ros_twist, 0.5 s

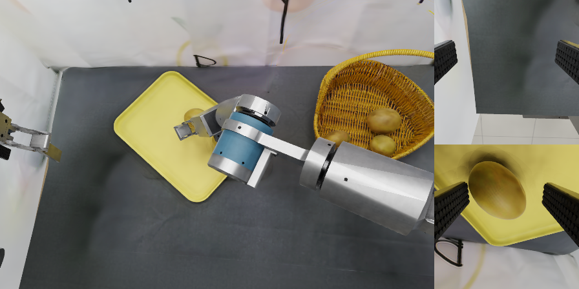R 549 136 46, 30 39 -87, -58 80 16, 71. L 407 410 186, -2 2 -100, 3 -100 -2, 91. Camera 262 -3 768, 30 12 -95, 9 -99 -9

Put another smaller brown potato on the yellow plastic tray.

right_twist: {linear: {x: -0.019, y: -0.037, z: 0.180}, angular: {x: -0.13, y: -0.04, z: -0.31}}
right_gripper: {position: 0.057}
left_twist: {linear: {x: 0.000, y: 0.000, z: 0.000}, angular: {x: 0.00, y: 0.00, z: 0.00}}
left_gripper: {position: 0.091}
